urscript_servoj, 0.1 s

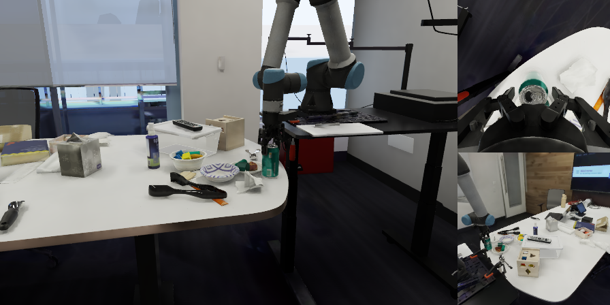R joints -151 -58 129 -161 -90 -100, 327 336 104, 0 0 -100, 77 64 0, 85. Camera 712 1554 478, -17 -94 -29, -98 18 -1
servoj([-2.6305, -1.0114, 2.2591, -2.8159, -1.5704, -1.7509])
rq_move(1)

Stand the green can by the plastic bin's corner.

servoj([-2.6336, -1.0020, 2.2608, -2.8275, -1.5704, -1.7636])
rq_move(42)
